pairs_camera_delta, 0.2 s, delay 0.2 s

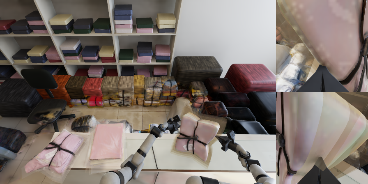R 556 316 990, -49 -27 83, 84 -40 36, 0. L 322 265 1083, 89 13 43, 24 68 -70, 0. Camera 1212, -2 -71 -71

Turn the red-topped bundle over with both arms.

R: position x=-121 y=-12 z=-17 rotation rx=+1.9 ry=-10.4 rz=-6.4 | L: position x=-63 y=+13 z=-72 rotation rx=+1.6 ry=+1.4 rz=-4.6
